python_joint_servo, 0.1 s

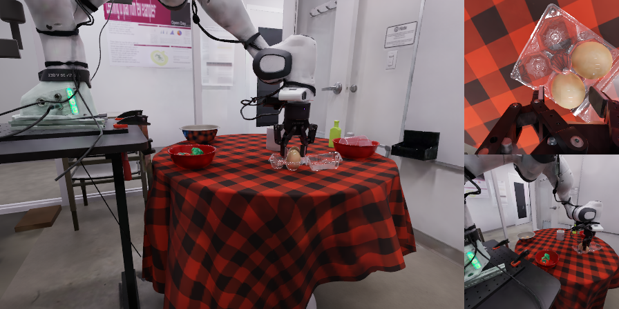R joints -15 64 -17 -80 21 140 60, 619 -329 50, -2 1 -100, 99 -15 -2, 62. Camera 128 -961 248, 39 89 -24, 91 -41 0
arm.servo_j([-0.263, 1.117, -0.288, -1.388, 0.372, 2.441, 1.054])
arm.gripper.move(0.062)

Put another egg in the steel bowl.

arm.servo_j([-0.261, 1.124, -0.288, -1.385, 0.383, 2.463, 1.073])
arm.gripper.move(0.022)
